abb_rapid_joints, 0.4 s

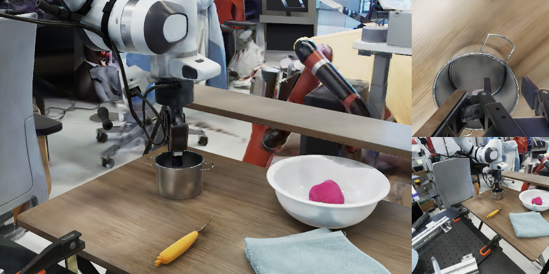R joints 34 57 -19 -79 21 131 50, 680 234 56, -2 0 -100, 66 75 -2, 41. Camera -37 -376 459, 75 56 -36, 60 -80 0
MoveAbsJ [33.7,56.8,-19.4,-79.1,21.2,131.2,49.6], vmax, fine, tool0;
g_MoveTo 41.2;

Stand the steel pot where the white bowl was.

MoveAbsJ [33.2,58.7,-19.0,-76.9,21.1,132.2,50.8], vmax, fine, tool0;
g_MoveTo 42.1;
